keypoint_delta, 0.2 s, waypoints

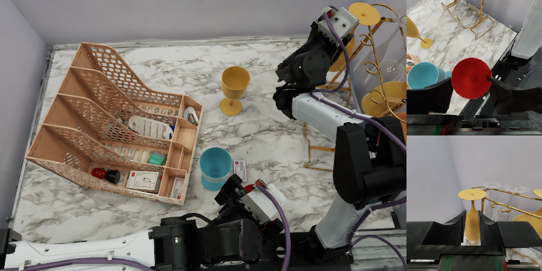R 344 487 489, 78 -24 57, 60 5 -80, 29. L 111 604 93, 67 48 57, 65 -2 -76, 82. Camera 797, -1 92 40, 100 1 0

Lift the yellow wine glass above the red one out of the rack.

R500501499497499505503499498 L500522500472504532525500471
